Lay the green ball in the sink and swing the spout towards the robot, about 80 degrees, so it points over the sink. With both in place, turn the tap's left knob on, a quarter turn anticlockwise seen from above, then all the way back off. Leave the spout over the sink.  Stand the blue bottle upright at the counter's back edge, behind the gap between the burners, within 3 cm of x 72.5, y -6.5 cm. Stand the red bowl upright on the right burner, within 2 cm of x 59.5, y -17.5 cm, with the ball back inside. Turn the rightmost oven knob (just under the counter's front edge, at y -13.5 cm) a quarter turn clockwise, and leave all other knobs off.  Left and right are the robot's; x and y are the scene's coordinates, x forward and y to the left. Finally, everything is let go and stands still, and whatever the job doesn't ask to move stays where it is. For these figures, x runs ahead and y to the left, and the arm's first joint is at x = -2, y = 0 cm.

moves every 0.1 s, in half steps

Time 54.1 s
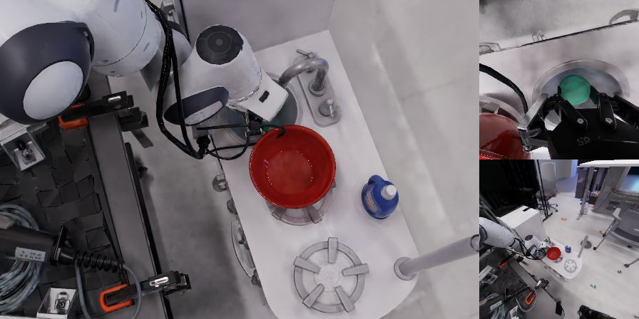C575 R508791348519598500485503599059e436638318

R496476501502498499460
R490452500504486502490
R483430498504476505490
R476408498507456510490
R472390499508440514490
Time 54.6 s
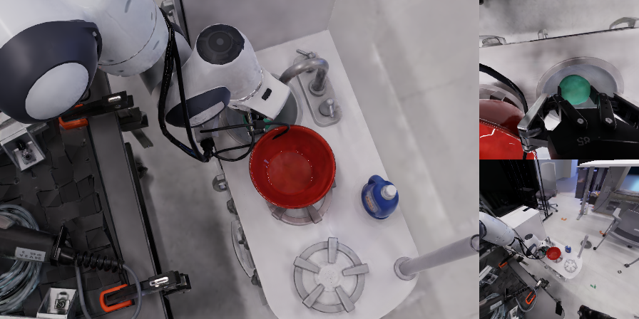C575 R507786347517598502474502596059e440631316

R467380500511428517490
R464376500513424517490
R468400502511442511490
R470428503508464507490
R471456505504478505490
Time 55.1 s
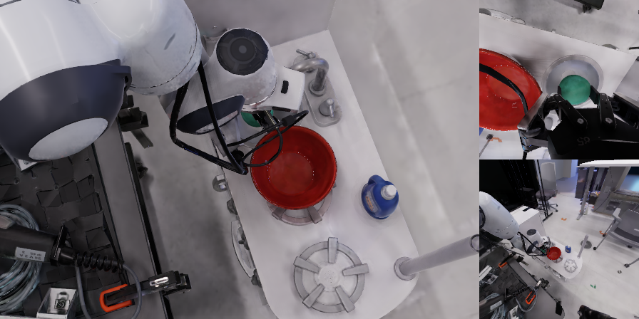C575 R506772345508599511445495584058e452614306

R470474510501486502490
R475480514501488502490
R484480512503490500490
R495480509502492499490
R501484504
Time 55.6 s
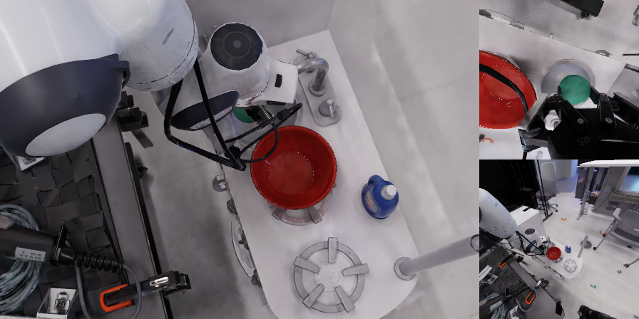C575 R503770347505599512441494580058e452612306

R503490500
R502496499
hold
R503504498
R504504499
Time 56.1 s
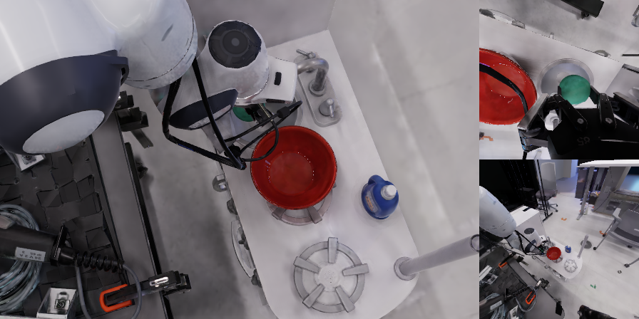C575 R502768347506599512440494580058e452610306

R504504499
R504504502
R502504503
R502504503
R502504503
R502504503
R502504503
R502504503
R502504503
R501506502
R501506502
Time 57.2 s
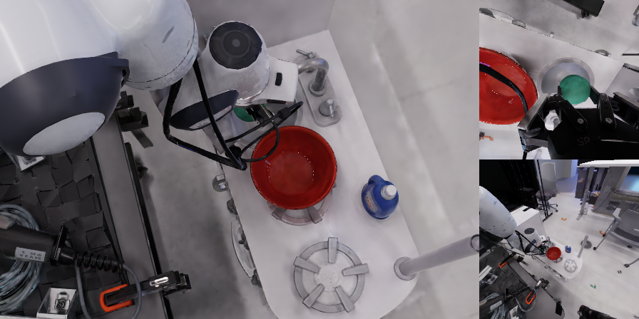C575 R503769347506599512440494580058e452610305

R501504502
hold
hold
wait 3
R506464478498506501490
R511428459495510504490
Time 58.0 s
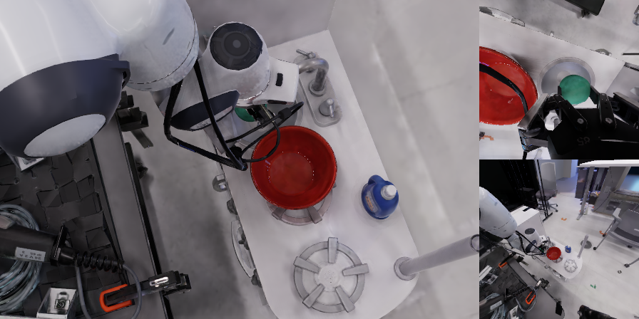C575 R504768347507599512441494580058e453609304

R522396433495518506490
R526372412493524508490
R536374384500534510490
R542388364507540512490
R545426359514544515490
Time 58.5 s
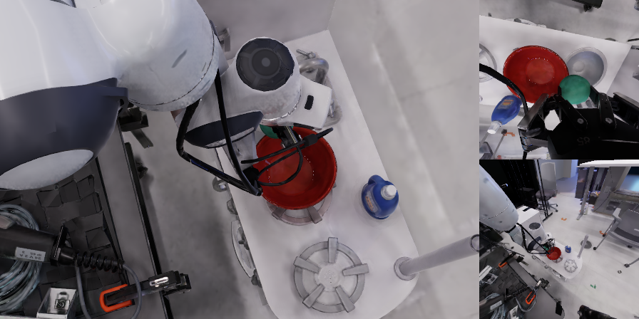C575 R516752331509599513455492589058e456597294

R547460361519544515490
R529518400515532513490
R513564442510520510490
R496590485506510508490
R493602513502504506490
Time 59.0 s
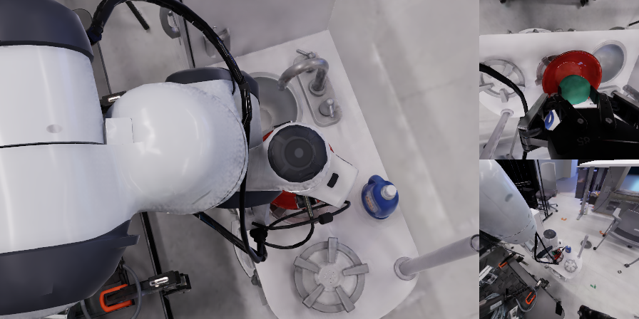C575 R522756312507598520471483594058e461599275

R496590521
R502572516
R507544510500500500516
R508522507498500501516
R506508505498500501516
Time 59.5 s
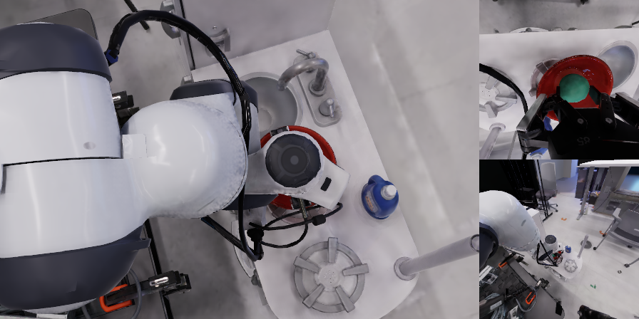C575 R522766314507598521472482594063e461610276

R504500505498500501511
R500470503
R497442500
R495416491502500506490
R490396480503500510490
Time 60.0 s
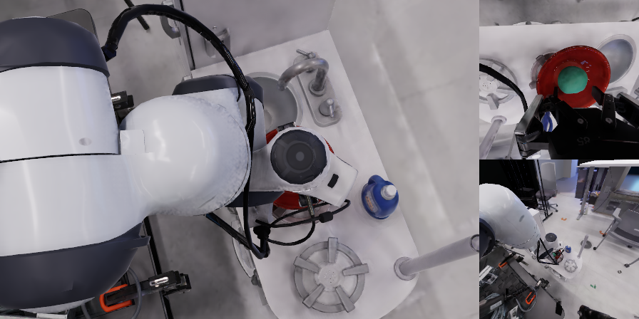C575 R525762315509597521472482594068e461607275

R484388462509502518468
R477388447516504523476
R473416452514502522478
R469444466509500515489
R466470486504500512500
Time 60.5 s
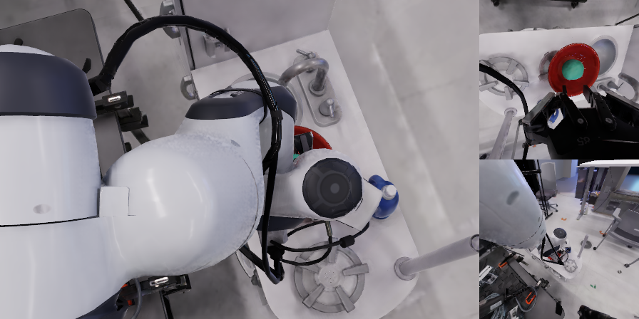C575 R527748307503596528475473593039e461596264

R464486502500498510500
R467490510499498508500
R472488506498498507500
R482488499
R489488496
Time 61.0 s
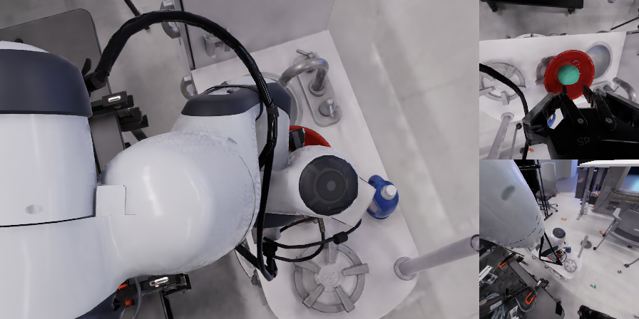C575 R523747310499596529475472593039e461594264

R495492491
R499496488
R501502492
R502504496
R501506502
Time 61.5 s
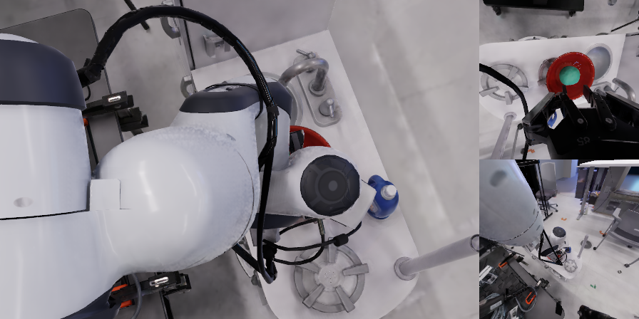C575 R523746308499596527475473593039e461592265

R502504503
R502504503
R504504502
R503504500
R503504500
R503504500
R504504502
R504502502
R504502502
R504504502
R504502502
R504504502
R500506497e500506497
R495516486500502503500e501510502
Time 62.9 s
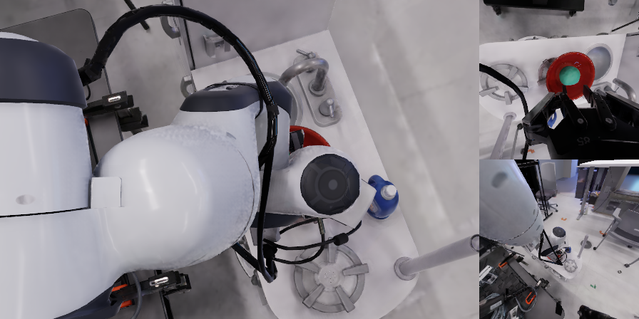C575 R523746308499596527475473593039e461593265

R487528470497502510500e502514509
R479540453495502514500e505518519
R475550441495500516500e505524529
R473554435495500519500e504530538
R474552437497500520500e504534545
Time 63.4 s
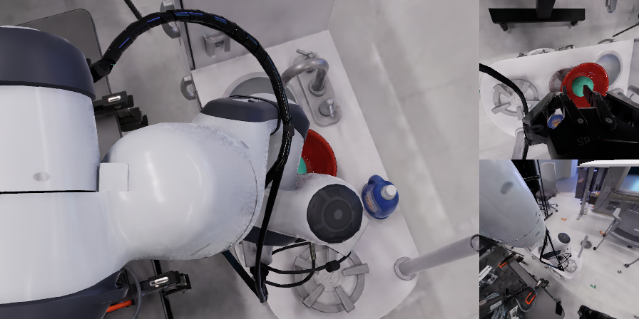C575 R519753299491596525482473595039e461595268

R480548442501498517500e502536549
R489540450505498514500e500538553
R501530462509496508500e499540554
R513522475511496504500e497540552
R527512489514494499500e495538549
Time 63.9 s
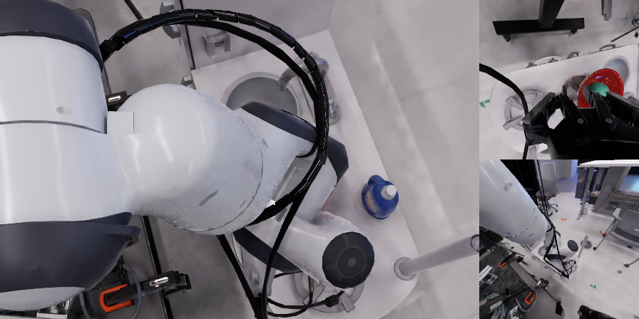C575 R517759289483594529488469594039e461601278

R537504502518492494500e494538548
R544498511518492491500e493536543
R546496517517490487500e494532538
R543494520516490488500e493530530
R535496519513490487500e496524524
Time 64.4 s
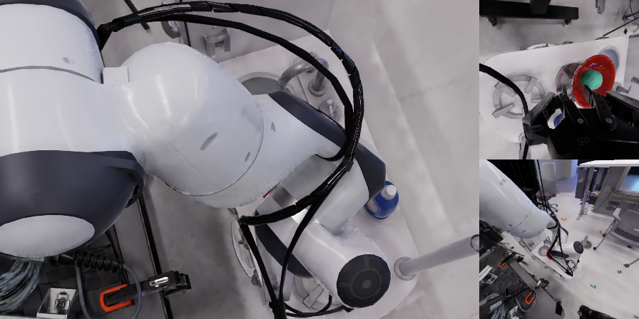C575 R525757292489591539484460590039e460606286

R523500510508492491500e497520515
R508504501506492495500e499514506
R499506496503494498500
R494508492
R493508490
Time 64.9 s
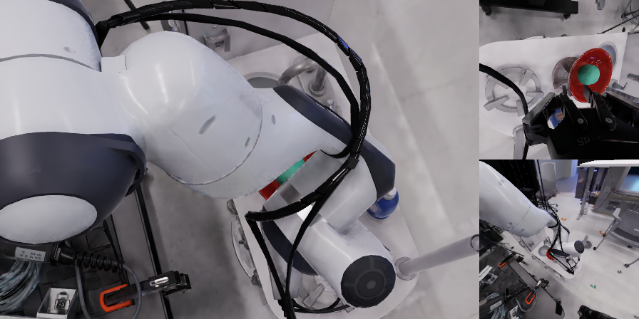C575 R528756294491591541481458589039e459607288

R493508490
R493506490
R494506492
R496504495
hold
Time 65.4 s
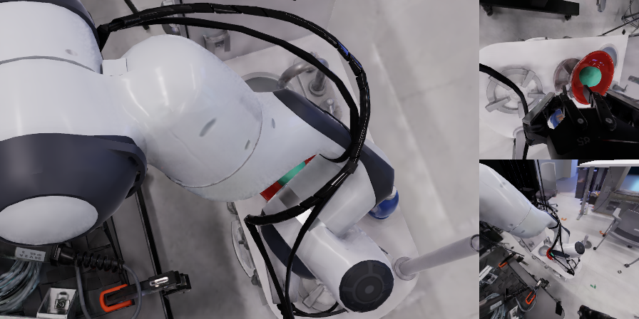C575 R527757293490591541479458588039e459608287

hold
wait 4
R498516507501500502493
R497532515501500502493
R496544518500500500489
R496550521500502500495
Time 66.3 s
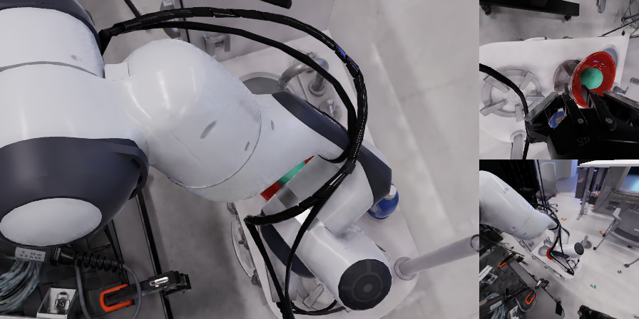C575 R527760294489590542479457588029e459611288

R499546521500502500494
R502538519
R507532515
R507528515
R509520511
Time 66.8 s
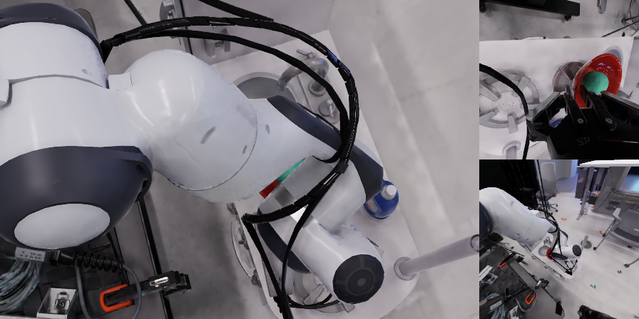C575 R525766297488590543478456587025e459617288

R507514510497506500500
R506508505496506498474
R508504504496506498474
R507504502496506498477
R507504502496506498488
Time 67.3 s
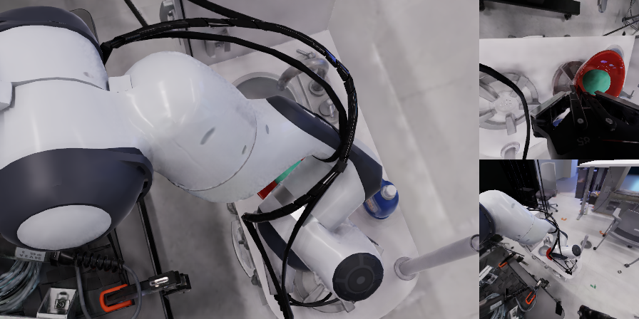C575 R526767298489590543478456587007e459618288

R504504502497504500493e503496490
R503502500497504500493e503496490
R500494500498502501493
R499484498
R497468500
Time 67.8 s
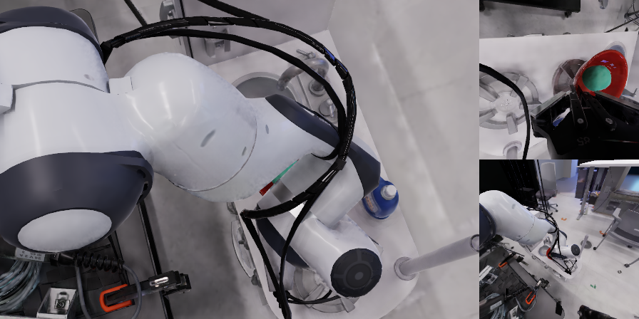C575 R527768298491590542480457588007e459618287

R496452498
R495454496
R490458497
R486468495
R484476495
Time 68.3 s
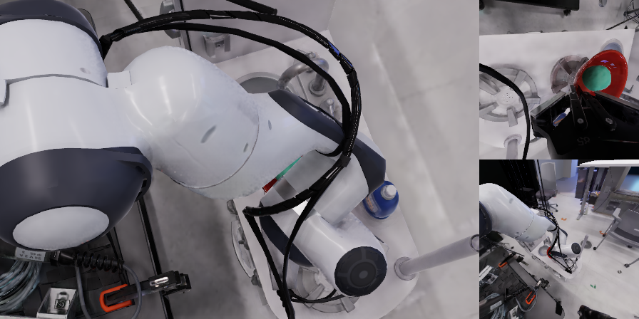C575 R529764298492590542480457588007e459615287

R482480496
R485480497
R488480497
R492484499
R494488499
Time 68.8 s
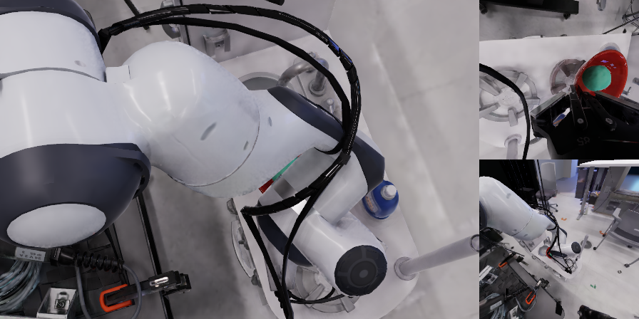C575 R527762298490591541480458588007e459612288

R497496500
hold
R502504499
R502504499
R503504500
R503504500
R503504500
R503504500
R503504500
R503504500
R504504502
R504504502
R503504500
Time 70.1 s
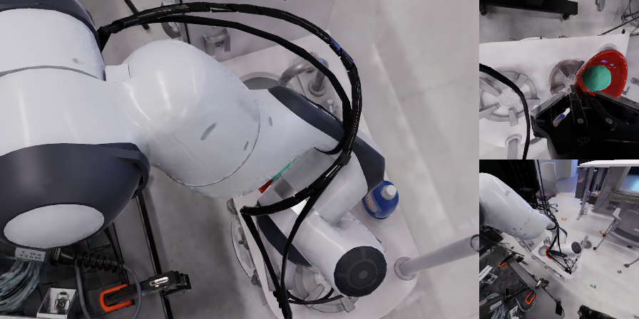C575 R526761298490590542480457588007e459611287

R503504500
R500504500
hold
hold
hold
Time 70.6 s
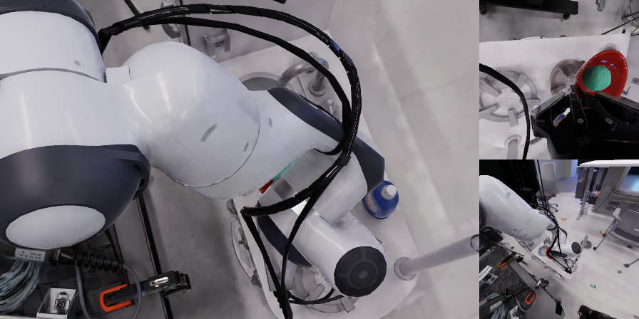C575 R526762298490590541480457588007e459612287

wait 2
R508498464499504498493
R516496429497510500493
R523496399497514500493
R528494382497516500493
R528496382498516501493
